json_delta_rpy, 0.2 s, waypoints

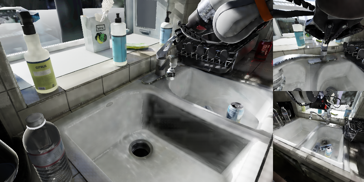R 715 -142 197, 69 -14 -71, -20 -98 0, 4. Camera 341 499 401, 58 -62 -52, -73 -69 0

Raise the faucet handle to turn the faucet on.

{"arm": {"position": {"x": -36.3, "y": 5.5, "z": 15.5}, "rotation": {"roll": -0.1, "pitch": 0.0, "yaw": 0.5}, "grip": 0.51}}
